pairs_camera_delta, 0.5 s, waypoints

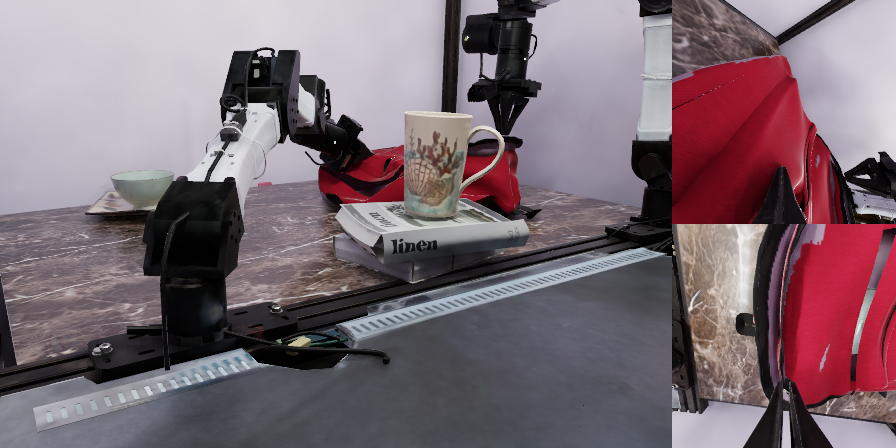R 321 -183 1143, -8 98 16, -66 -17 73, 8. L 69 -146 1239, 72 17 67, 48 -82 -31, 0. Camera 269, -1 -97 -25

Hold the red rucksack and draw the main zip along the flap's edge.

R: position x=+2 y=+2 z=-2 rotation rx=-0.7 ry=+0.4 rz=-0.9 grip=-1 | L: position x=-2 y=+10 z=+0 rotation rx=-1.5 ry=+0.5 rz=+0.1
